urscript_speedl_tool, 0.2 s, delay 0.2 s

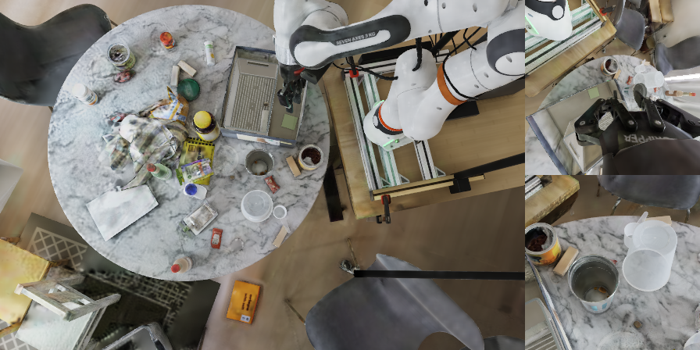R 94 1093 374, 9 86 -51, -52 -40 -75, 45. Camera 1356, 0 99 14, 100 0 0

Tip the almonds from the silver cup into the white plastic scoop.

speedl(in_tool([0.001, 0.017, 0.073, -0.28, -0.01, 0.65]), a=5)
rq_move(141)
